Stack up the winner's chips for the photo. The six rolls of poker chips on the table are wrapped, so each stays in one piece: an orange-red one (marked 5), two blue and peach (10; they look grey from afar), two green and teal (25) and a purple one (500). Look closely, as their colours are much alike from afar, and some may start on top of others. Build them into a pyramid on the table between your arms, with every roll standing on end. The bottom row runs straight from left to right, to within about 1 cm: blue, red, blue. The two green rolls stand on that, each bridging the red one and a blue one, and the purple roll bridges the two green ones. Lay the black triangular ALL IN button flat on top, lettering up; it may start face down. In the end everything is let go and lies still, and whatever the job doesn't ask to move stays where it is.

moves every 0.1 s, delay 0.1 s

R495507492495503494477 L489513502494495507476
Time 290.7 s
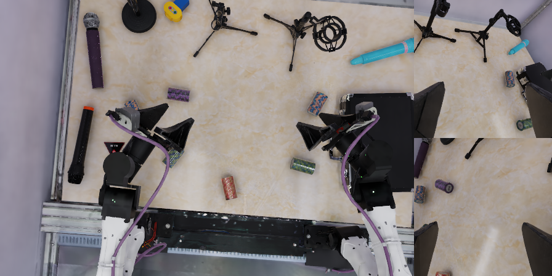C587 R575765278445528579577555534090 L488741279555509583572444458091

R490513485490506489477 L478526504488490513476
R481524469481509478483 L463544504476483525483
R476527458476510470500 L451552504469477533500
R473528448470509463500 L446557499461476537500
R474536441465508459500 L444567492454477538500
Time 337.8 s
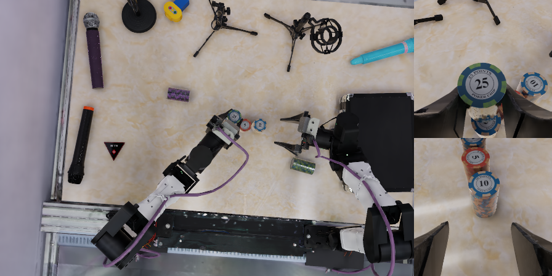C587 R559800271406526523524502597067 L528787282563517576577500437039

hold
hold
hold
hold
hold
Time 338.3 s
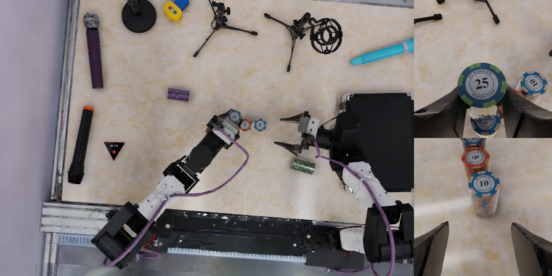C587 R559800271406526523524502597067 L528787282563518576577500436039

hold
L505504496
L509508492501499499490
L511511492
L511515491
L505518495
L499518498500497501490
L496515499500497500490
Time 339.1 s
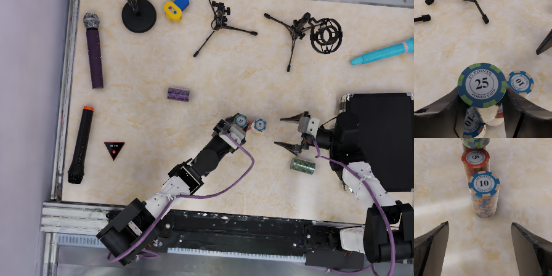C587 R559800271406526523524502597067 L533789279565517574575500434039

L495513499499497500490
L495512498499497500490
L494513498499497501490
L494514498499497501490
L494514497499497501490
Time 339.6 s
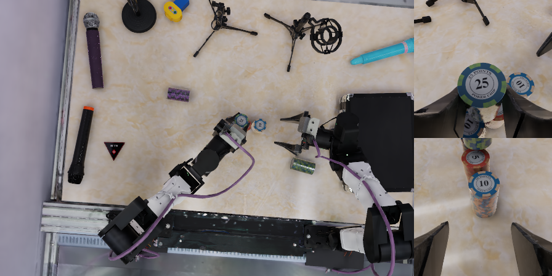C587 R559800271406525523524502597067 L533789280564516575576500435039

L495513497498498501490
L497509497
L499502499
hold
hold
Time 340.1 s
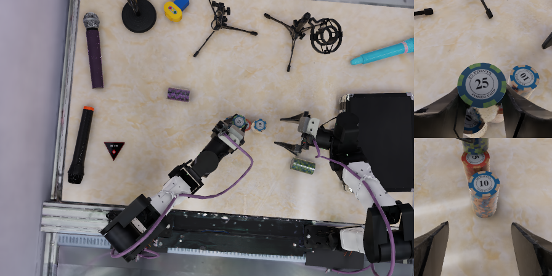C587 R559800271406525523524502597067 L532792279563517576577500436039

hold
hold
L500501500500500501529
L500501500500500501529
L500502500500500501524
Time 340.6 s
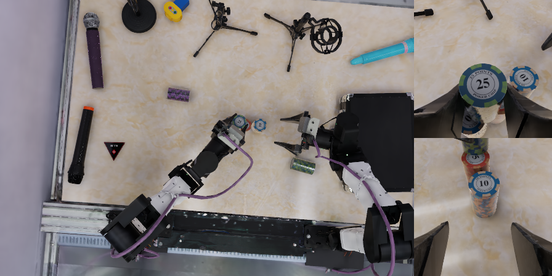C587 R559800271406525523524502597067 L532791279563516576577500436054

L499507499498500503500
L499508499498500503500
L499509498498500503500
L498509499498500503500
R504503496497500496500 L491507491497500504500
R508505492495501491500 L484504483496500505500
R516508483490502481500 L472499471496501505500
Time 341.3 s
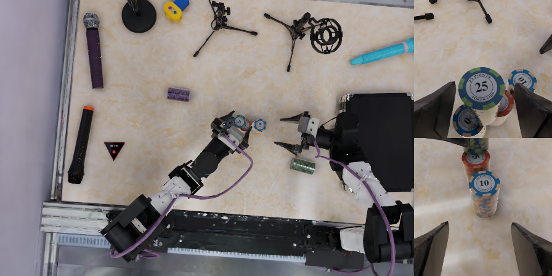C587 R559800271406526522524503597067 L531792278563516576577500436066

R523511476486503471500 L464490463497502504500
R533514465481504458500 L459485464498503502500
R542517455476505448500 L457488467498505502500
R543515446475504442500 L457496483498502502500
R546511442475504439500 L456504496498499503500
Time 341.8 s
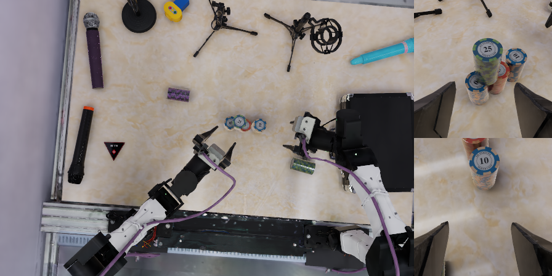C587 R566796267422558523529502596067 L518782267564513576577499436066

R546508443477503438500 L471513501497499505500
R547504446479504437500 L487518497496502505500
R543508451481504440500 L499516494497504505500
R539513457483505442500 L501513494498504504500
R533526465483503448500 L500511496498504503500
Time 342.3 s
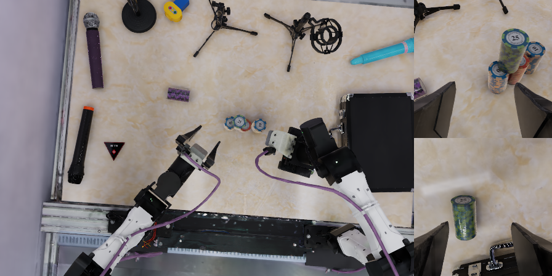C587 R572794253472596509527499596067 L508782268560514579579499439066

R527531472484502454500 L501510496498504503500
R523522482489502467500 L500508496498503502500
R521510489494503478500 L500505498
R519499494498503486500 L499502500
R515496495499502490500
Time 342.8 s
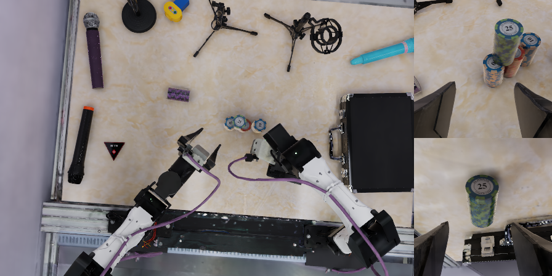C587 R575803246509599495526502597067 L509784266563517576577500436066

R514497495498502491500 L499499502
R513498494498501492500
R511498494498501493500
R508500496498500495500
R504501497498500497500 L500498501
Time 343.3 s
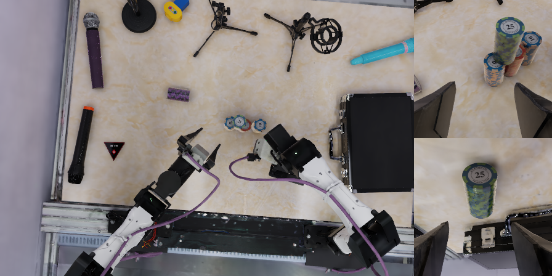C587 R577802245515599495528501596067 L509785266563518576577500436066

R501502498
R500502499 L500498501
hold
hold
hold
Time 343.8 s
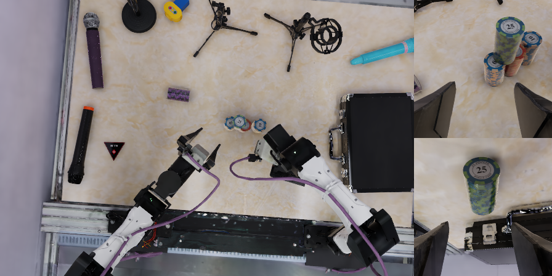C587 R579802245517598494528501596067 L509785266563518576577500436066

L500498500
R498515502 L500498500
R498529503502500501500 L500498500
R499540503 L500498500
R502546501 L500498500
R502538502501499501500 L500498500
R502531502501499501500
R501519503 L500498500
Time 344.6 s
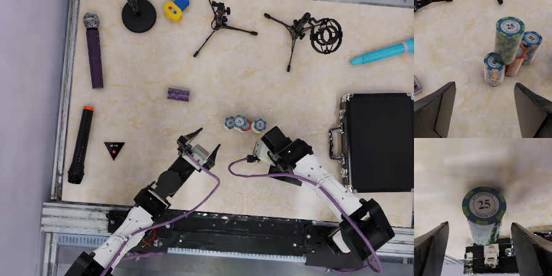C587 R579814244518598493528502596067 L509785266563518576577500436066

R501513502
R502508501
R503507500
R504506498
R504506498
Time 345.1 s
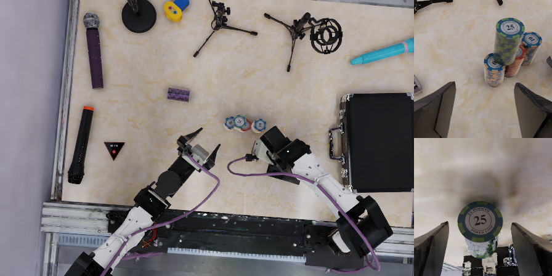C587 R578816245517598495528501596067 L509784266563517576577500436066

R504505498
R502503499
R501502500
hold
hold
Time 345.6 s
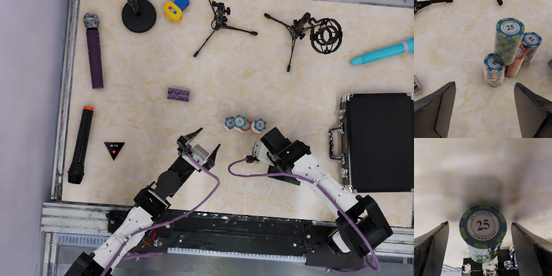C587 R579818244517598494526501596067 L509784266563517576577500436066

hold
hold
hold
R500500500500501500461
R500500500500501500461
R500500500500501500472
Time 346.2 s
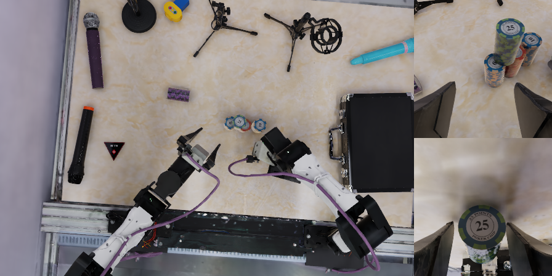C587 R579818245517598494526501596047 L509784266563517576577500436066

R500499499500501500490
R500499499500501500490
R500500499500501500490
R495489500500500507490
R491479502501499515490
R478460508505498531490
R466442515510497545490
R453426524515496557490
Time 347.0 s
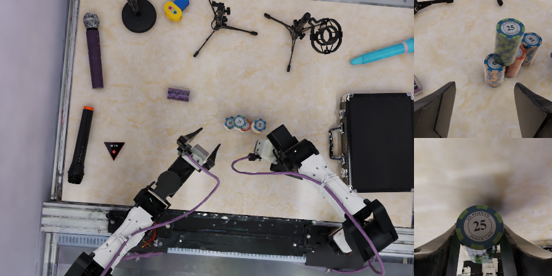C587 R577814246504600495528504596039 L509784266563517576577500436066

R443420530518495563490
R439418537520494564490
R436413545523494565490
R438409550526494563490
R442405552529494562490
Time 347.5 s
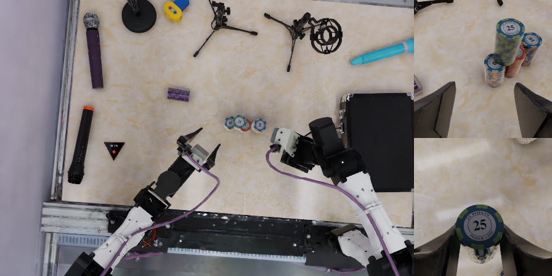C587 R565792256443581512530507595039 L509784266563517576577500436066

R446412545527494556490
R451422536525494551490
R455434529523493543490
R458441527524492537490
R462466526521492529490
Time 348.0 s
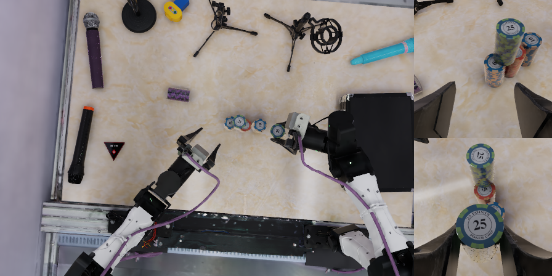C587 R551778270412539527531505595039 L509784266563517576577500436066

R463492523517492522490
R472516512510493515490
R478524502506493510490
R484502500509494509490
R487479503513494508490
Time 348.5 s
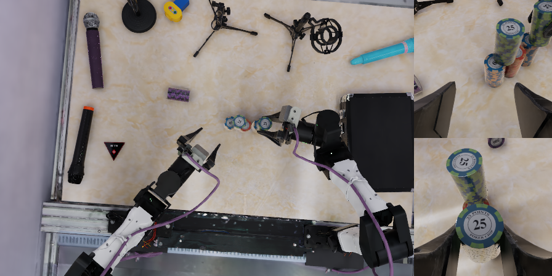C587 R544791276407525527530510595039 L509784266563517576577500436066

R490479500509495506490
R490479499508495505490
R490479499508495505490
R490479499508495505490
R491480500508495505490
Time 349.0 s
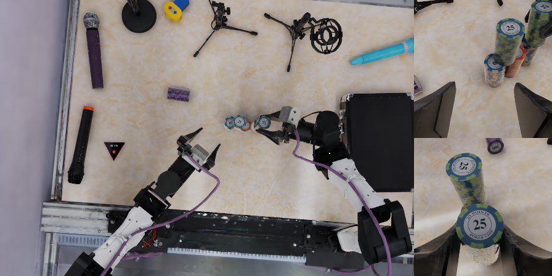C587 R543791276406522526528508596039 L509784266563517576577500436066

R494482501508497504490
R496485503507498503490
R498489503505499502490
R499492503503500501490
R500495503
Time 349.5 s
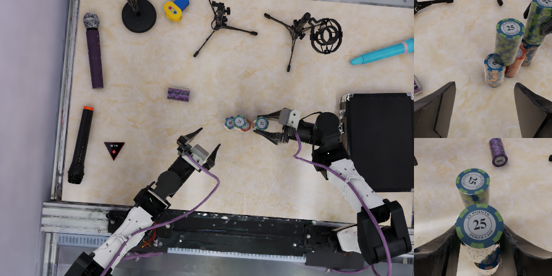C587 R541788275404517523524504597039 L509784266563517576577500436066

R500496502
R501497502
R500497502
R500497502
R501497502
R501497502
R500497502
R500497502
R501498502
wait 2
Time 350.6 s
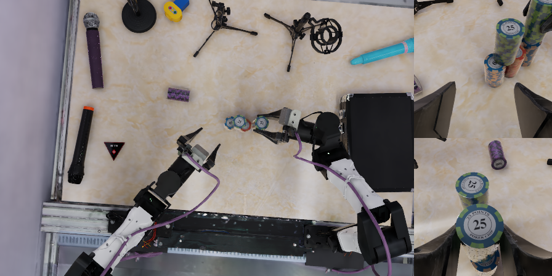C587 R541786276404516523524502597039 L509784266563517576577500436066

hold
hold
hold
R496506500
R491511500
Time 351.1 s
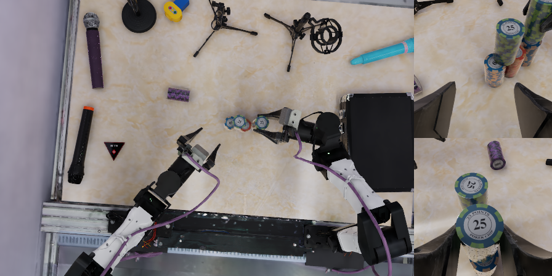C587 R541786276404516524525502597039 L509784266563517576577500436066

R489514500
R488517500
R492521501
R496522501
R498519500
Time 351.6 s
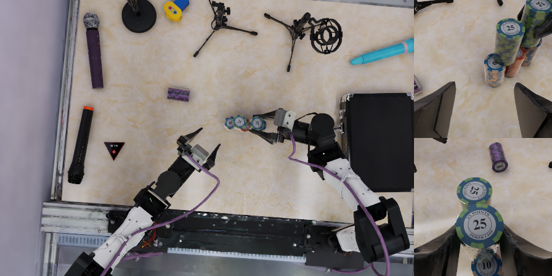C587 R538788276404516524524501597039 L509784266563517576577500436066

R499516499
R499515498
R499516497
R499517496497500499490
R499517496497500499490
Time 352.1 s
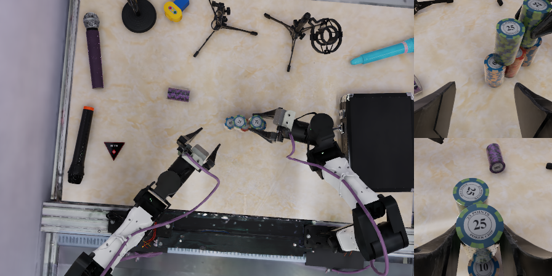C587 R538788277404515525525500597039 L509784266563517576577500436066

R500516496497500499490
R501512496
R501506497
R501503499
R501502499
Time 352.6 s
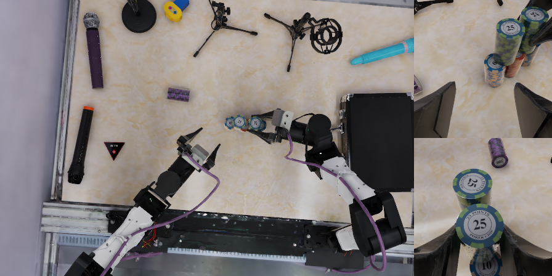C587 R537791276404516524525501597039 L509784266563517576577500436066

R501502499
R501502499
R501502499
R501502499
R501502499
R500502499
R500502499
R500502499
R500502499499500500529
R501502499499500500529
R501502499499500500524
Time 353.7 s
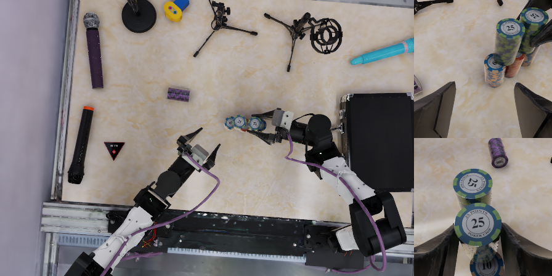C587 R537791276404516524525501597054 L509784266563517576577500436066

hold
hold
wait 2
R510498495499499499500 L499505500495505505500
R519495490498498499500 L498509500490510510500
R537487482498497499500 L491515505482518519500
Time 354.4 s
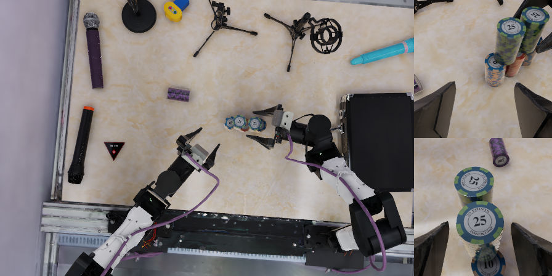C587 R538792275404517524525503597066 L508785267563519575577499436066

R552476477501497500500 L490516507476526526500
R554472475505499501500 L486522505471530531500
R547477473506501501500 L485532495468533534500
R519499463500498500500 L484536488468533534500
R496517455494496499500 L482529488471532533500
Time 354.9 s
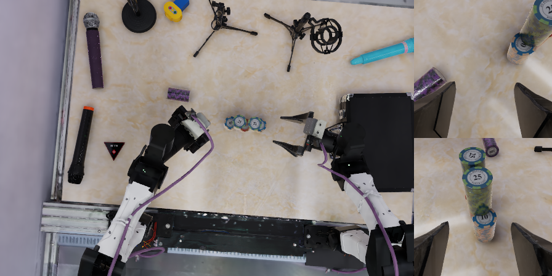C587 R557785270406515530530501595066 L501787278564554554563504422066

R483507463496494499500 L480522492474530533500
R482488476500495499500 L478518495476529533500
R490478495504498500500 L474517497478528536500
R497482501503500500500 L469516500480528539500
R499490504 L466515505483528543500
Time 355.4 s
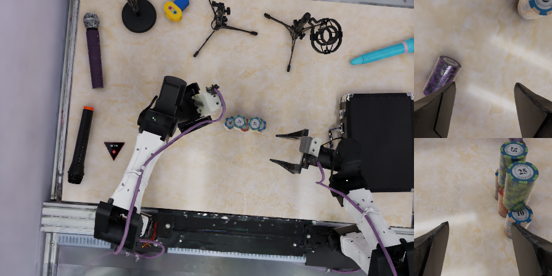C587 R554786258404516523524503597066 L497792287548585521536503407066

R499493504 L465514509485530546500
R499493505 L471514512489531547500
R499492505 L476515516491531546500
R499493505 L481516510492527540500
R499496502 L484517505492522534500
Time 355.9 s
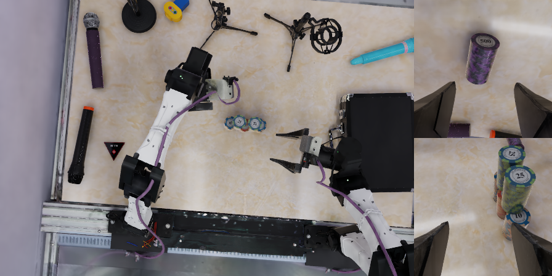C587 R553784259404516523524503597066 L490799300506600506504506400066

L485510495492515524500
L488501490493510516500
R500498500 L490495489494506510500
R500498500 L493493489495505507500
R500498500 L495494489495504505500
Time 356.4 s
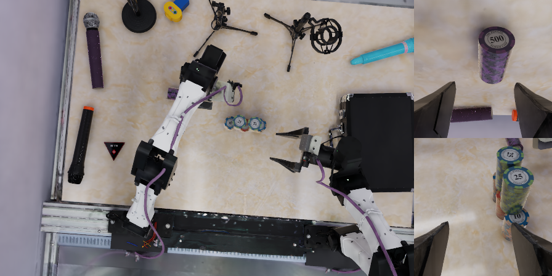C587 R553784259404516524524503597066 L488804303486599505490503401066

L496495489495504505500
L497495489495503504500
L498496490496502503500
L498498492496501502500
L498500494497500501500
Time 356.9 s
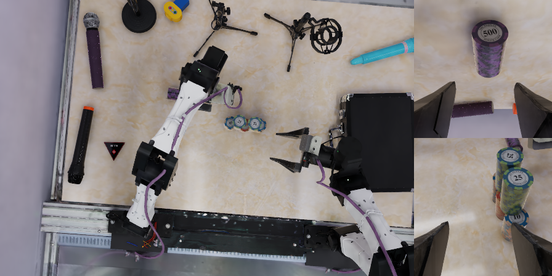C587 R553784259404516524524503597066 L487802301483599503486500401066

L499501497
L500502500
L500502501
L500502501
L500502501
L500502501
L500502501
L500502501
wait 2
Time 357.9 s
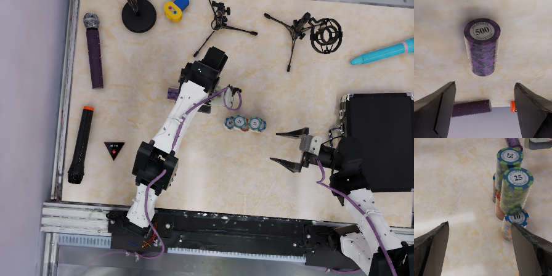C587 R553784259404516524524503597066 L487802300482598500486498401066

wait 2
L500514502
L500528503502500499500
L499539502
L499544501
L500535503501501500500
L499528503
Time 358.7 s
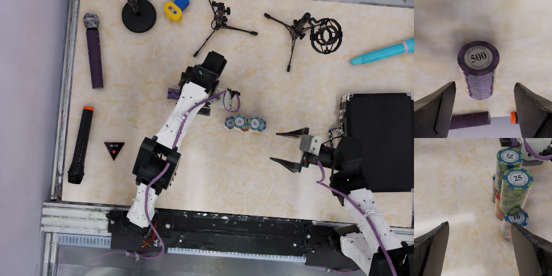C587 R553784259404516524524503597066 L486812299482598500486497401066

L499518501
L498511499
L498506500
L498505499
L497505497
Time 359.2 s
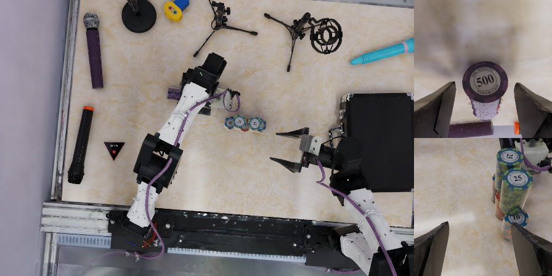C587 R553784259404516524524503597066 L487817300482598502486499401066

L497505497
L497504497
L498501499
hold
hold
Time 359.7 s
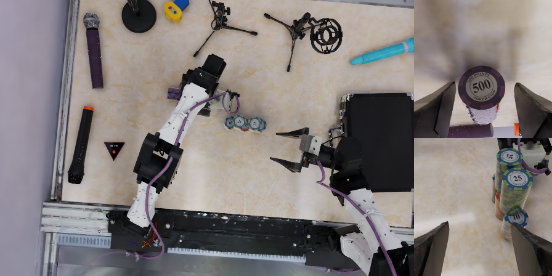C587 R553784259404516524524503597066 L487818300482598501485498401066

hold
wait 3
L500499500500500500461
L500499500500500500461
L500499500500500500472
L500499500500500500490
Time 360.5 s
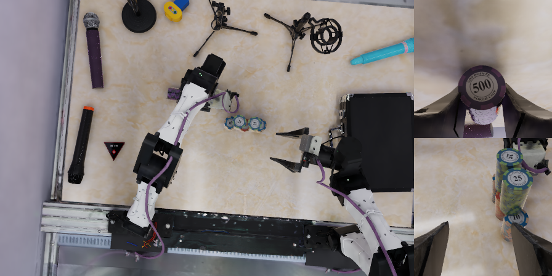C587 R553783259404516524524503597066 L486818300482598501485498401038

L500499500500500500490
L500499500500500500490
L505489497497500491490
L510478494495499482490
L522457492493497464490
L535438490492495449490
L551418492494495437490
L564403496499495430490
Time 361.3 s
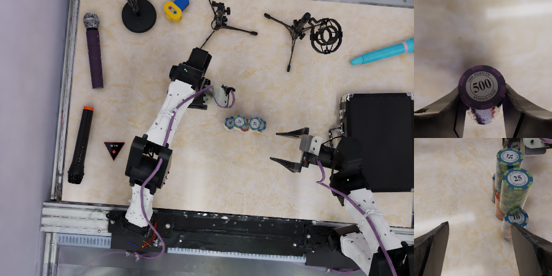C587 R553783259404516524524503597066 L488813298510599493490493401039

L572399500503496429490
L574400501505496429490
L570409498505497433490
L565416495504497436490
L557425492503499444490
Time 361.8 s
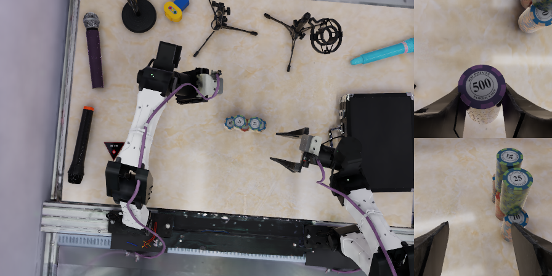C587 R553783259404516524524503597066 L505788298573569499499499400039

L551428493505500450490
L544434493506502458490
L538439490507504464490
L533448488507506472490
L531457484506508478490
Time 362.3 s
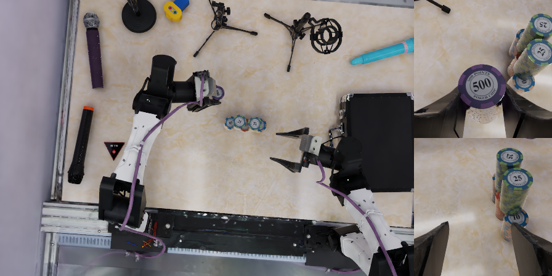C587 R553783259404516524524503597066 L517780294594533507509493401039

L524460487507509484490
L518462490508508487490
L512463493509507490490
L510466493509507491490
L509468491508507492490
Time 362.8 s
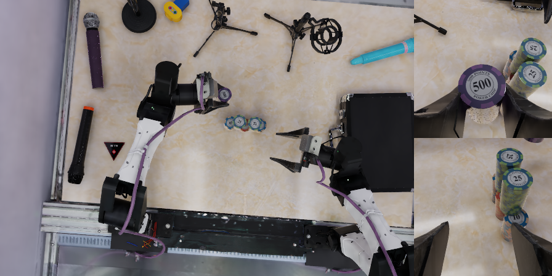C587 R553783259404516524524503597066 L522777293597523506508491401039

L509469491508507493490
L508472491508507494490
L506480493506506495490
L504489498504503497490
L501497502
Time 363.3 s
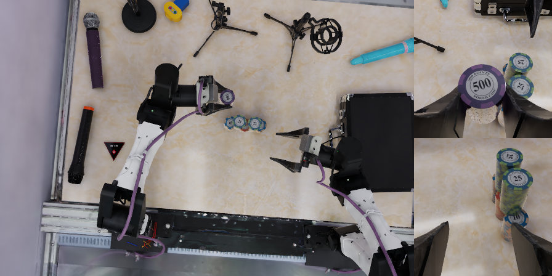C587 R553783259404516524524503597066 L524769290599516501502497400039

L500501504
L499503503
L499503503
L499503503
L499503503
L499503503
L499503503
L499503502
L500503502
L508503495
L516502487
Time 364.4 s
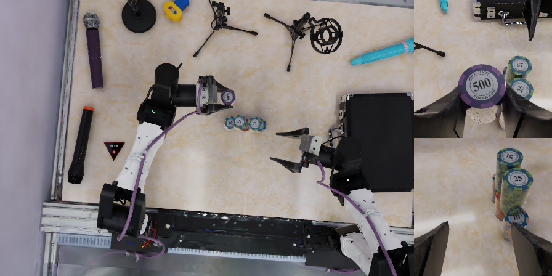C587 R553783259404516524524503597066 L524768290599515501501499400039

L525503478500498501490
L530503470501497500490
L529501470503497499490
L526498474505497498490
L519500483505497498490
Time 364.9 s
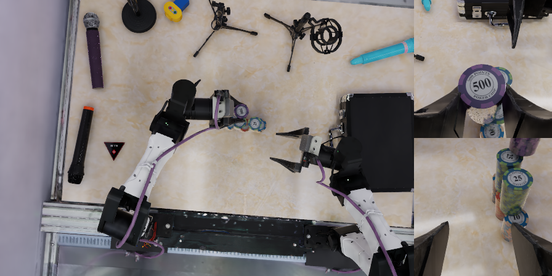C587 R553783259404516524524503597066 L534772280598517498499496400039

L513504488503497498490
L507506494502497499490
L503506497502497499490
L501503499502497499490
L500502499502497499490
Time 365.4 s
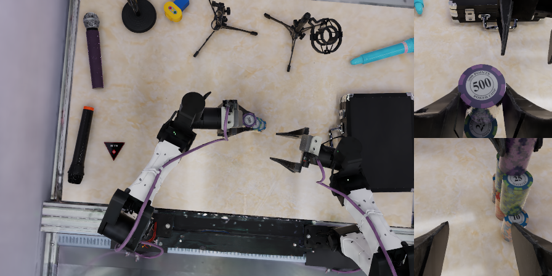C587 R553783259404516524524503597066 L538775276599517499499498400039

L500502499
L500502499
L500502499
L500502499
L500503498
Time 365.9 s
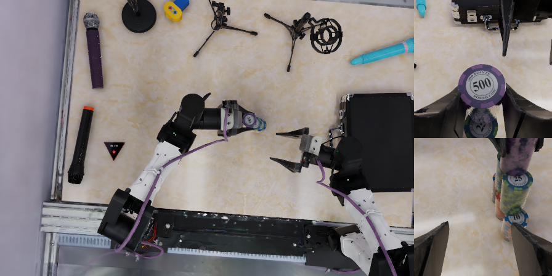C587 R553783259404516524524503597066 L539775276599516500500499400039

L500503499
L500502499
L500502499
L500502499
L500502499
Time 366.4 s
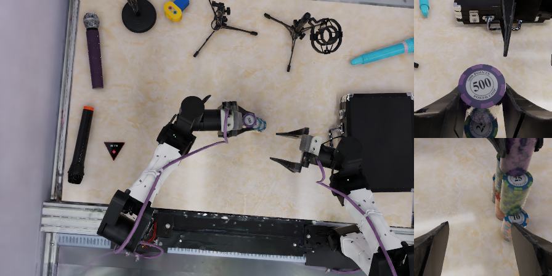C587 R553783259404516524524503597066 L539775276599516502502500400039

L500502499
L499502499499501501529
L499502499499501501529
L499502499499501501523
L499502499
hold
